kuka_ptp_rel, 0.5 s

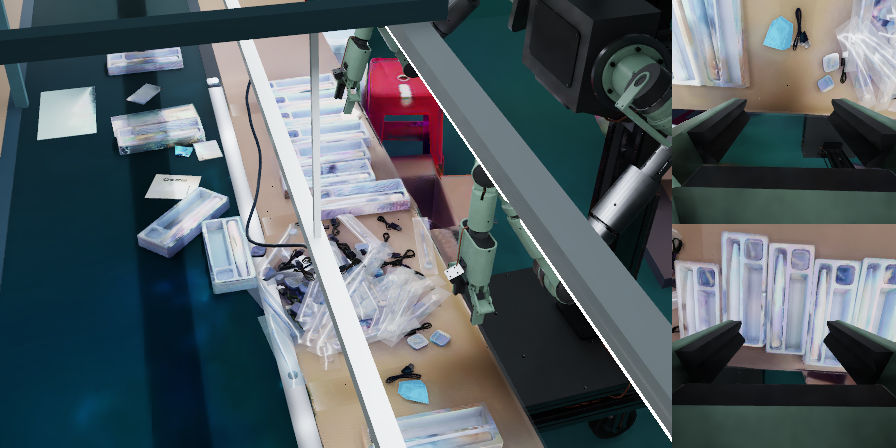R joints 117 -72 -65 -118 26 134 6, 501 -447 185, 26 1 -96, 1 -100 -1, 75. L joints 49 82 -88 -109 -32 143 -38, 501 446 199, 1 -1 -100, 1 -100 1, 75. Torso joints 672. Base. Head 0 32. Camera 1105 1571 1363, -22 -76 -61, -96 28 0

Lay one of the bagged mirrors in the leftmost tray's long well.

SET_base({forward 24.1, left 0.8, turn_left 0.00})
